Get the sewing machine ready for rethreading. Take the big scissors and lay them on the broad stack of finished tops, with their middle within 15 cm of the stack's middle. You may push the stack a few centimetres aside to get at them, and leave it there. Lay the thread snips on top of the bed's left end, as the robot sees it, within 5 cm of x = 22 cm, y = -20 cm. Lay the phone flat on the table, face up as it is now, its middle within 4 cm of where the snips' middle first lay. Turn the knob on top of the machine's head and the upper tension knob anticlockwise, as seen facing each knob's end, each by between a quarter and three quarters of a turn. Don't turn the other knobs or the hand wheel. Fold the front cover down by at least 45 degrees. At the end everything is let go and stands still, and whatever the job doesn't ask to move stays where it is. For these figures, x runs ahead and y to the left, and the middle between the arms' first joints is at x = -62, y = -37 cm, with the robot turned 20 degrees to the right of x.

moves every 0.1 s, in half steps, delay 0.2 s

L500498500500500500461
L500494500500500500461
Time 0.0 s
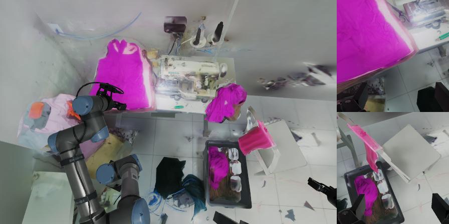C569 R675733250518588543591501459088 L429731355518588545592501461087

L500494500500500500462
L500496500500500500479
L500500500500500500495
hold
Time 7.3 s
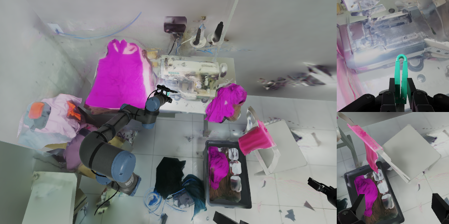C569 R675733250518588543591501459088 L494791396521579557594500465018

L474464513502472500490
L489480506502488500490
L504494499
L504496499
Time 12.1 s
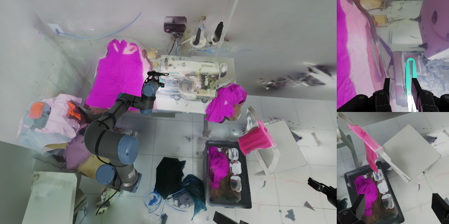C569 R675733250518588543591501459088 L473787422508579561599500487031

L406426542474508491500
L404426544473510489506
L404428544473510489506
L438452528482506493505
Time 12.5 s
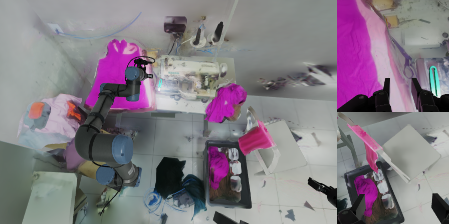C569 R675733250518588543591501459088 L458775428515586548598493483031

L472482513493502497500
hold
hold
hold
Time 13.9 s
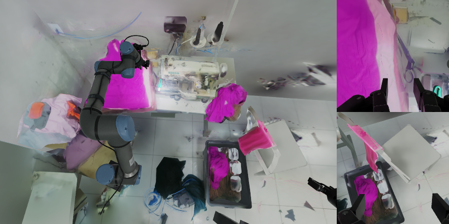C569 R675733250518588543591501459088 L456779446518596522598481502037

L570622540461464507500
L568622526463464511500
L564620515466466512500
L558610504468470512500
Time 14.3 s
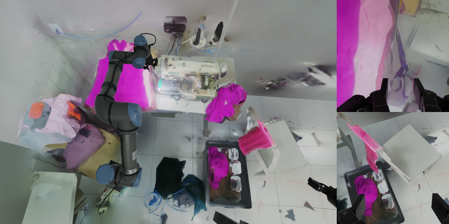C569 R675733250518588543591501459088 L468799455513599501595488528037

L548594495474476511500
L535574491481484510500
L521548494489490508500
L509524496495496505500
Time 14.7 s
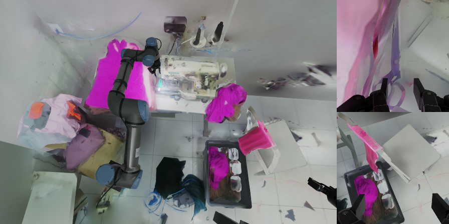C569 R675733250518588543591501459088 L478817456507598484589501546037

L504510499
L502506498
L502504500
L502504500
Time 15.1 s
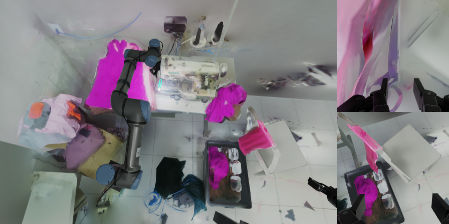C569 R675733250518588543591501459088 L480821455505598481587505549037

hold
L502504498
hold
hold
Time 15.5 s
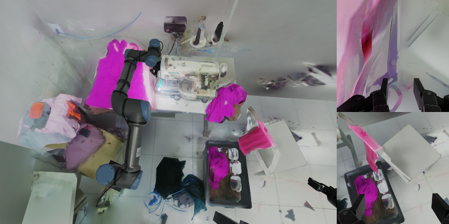C569 R675733250518588543591501459088 L480821455505598481587505549037

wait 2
L492500501
L486502501
L482502499
L478500500
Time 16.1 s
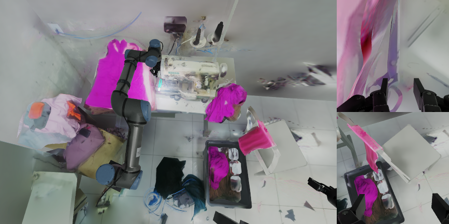C569 R675733250518588543591501459088 L480822455504598481587506549037

L480500500
L478500500
L482500501
L484498501
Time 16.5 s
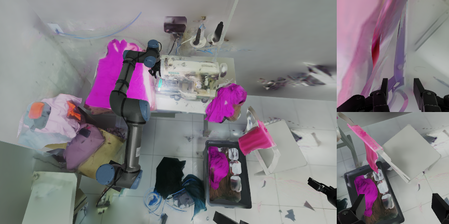C569 R675733250518588543591501459088 L477823455504598481587506549037

L486498503
L486496501
L486496503
L486496501
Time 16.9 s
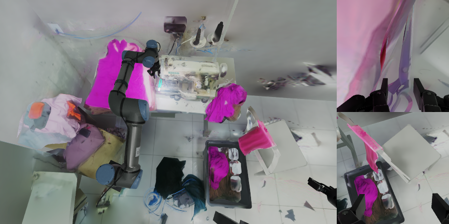C569 R675733250518588543591501459088 L474823455504598481587506549037

L486498503
L486498501
L490498502
L490498500
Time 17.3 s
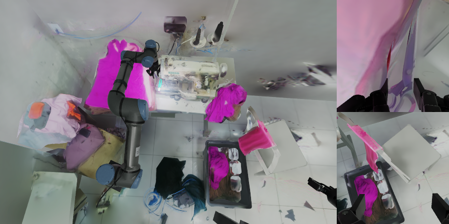C569 R675733250518588543591501459088 L473823455504598481587506549037

L488498502
L488498502
L488496502
L488496500
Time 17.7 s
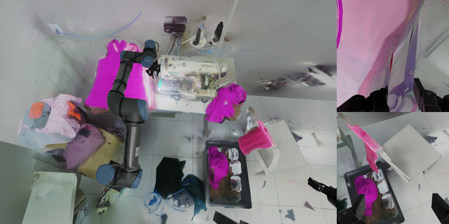C569 R675733250518588543591501459088 L472823455505598481587505549036

L488498500
L488498502
L488500502
L486500501
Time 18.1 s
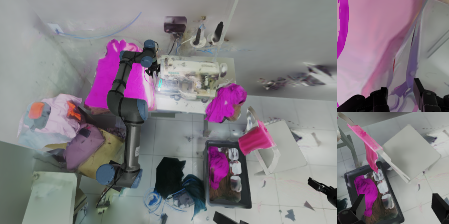C569 R675733250518588543591501459088 L471822455505598481587505548036

L486500503
L484500503
L484502503
L484504503
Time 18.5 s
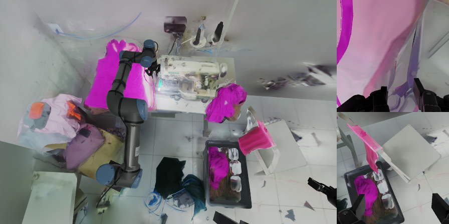C569 R675733250518588543591501459088 L470822455505598481587505548036

L484504501
L484504501
L484504501
L484504503
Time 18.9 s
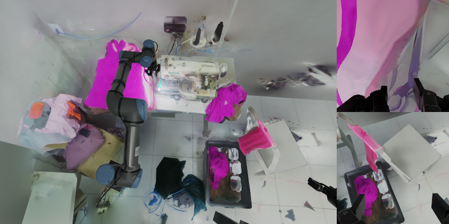C569 R675733250518588543591501459088 L470822455505598481587505548036

L484504503
L484504503
L488506500
L488506500
